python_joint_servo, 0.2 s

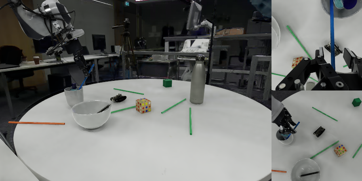R joints -18 10 38 -131 -44 143 96, 545 148 175, 28 -25 -93, 67 75 0, 44. Camera 54 -564 326, 74 61 -28, 63 -78 -2
arm.servo_j([-0.318, 0.171, 0.669, -2.289, -0.760, 2.498, 1.668])
arm.gripper.move(0.044)

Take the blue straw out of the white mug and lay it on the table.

arm.servo_j([-0.319, 0.167, 0.666, -2.295, -0.758, 2.507, 1.657])
arm.gripper.move(0.008)
